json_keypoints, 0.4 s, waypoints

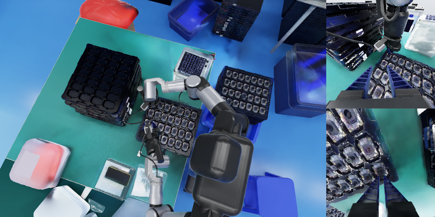R 440 -345 42, 1 -1 -100, 91 -41 1, 14. L 410 -161 173, 47 -78 -42, -85 -53 1, 46. Camera 228 58 1381, 10 -27 -96, -95 -30 -1
{"right": {"points": [439.4, -344.4, 162.4, 425.0, -338.4, 42.3, 455.6, -352.2, 42.6]}, "left": {"points": [353.4, -67.9, 222.4, 382.4, -178.3, 172.8, 438.2, -143.8, 172.2]}}

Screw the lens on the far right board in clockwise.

{"right": {"points": [439.4, -343.5, 161.5, 427.9, -333.2, 41.5, 451.5, -354.7, 41.6]}, "left": {"points": [349.3, -73.8, 223.3, 378.8, -188.6, 185.2, 435.5, -155.0, 185.0]}}
